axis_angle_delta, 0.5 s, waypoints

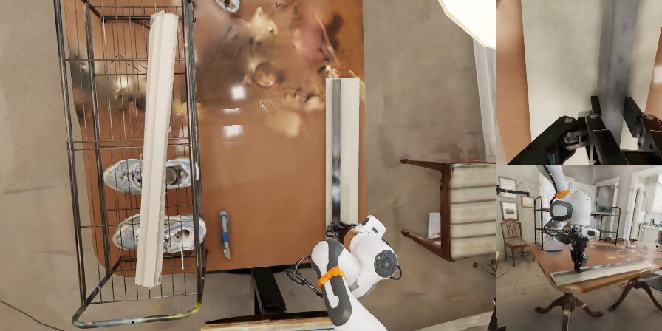R 476 -181 17, 2 0 -100, -3 100 0, 30. Camera 792 244 1122, -9 -9 -99, 0 -100 9

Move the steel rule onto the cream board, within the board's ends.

position: 0.2 0.0 0.1; rotation: -0.11 0.92 -0.39 1.1; gripper: 0.0
